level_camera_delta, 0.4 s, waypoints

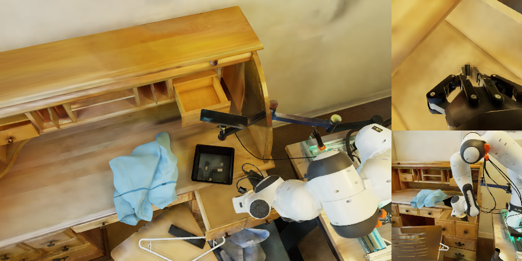R 255 1367 517, 8 86 50, 87 18 -47, 25. Camera 1411, 0 85 53, 100 0 0

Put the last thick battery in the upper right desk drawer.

R505349481501513494499
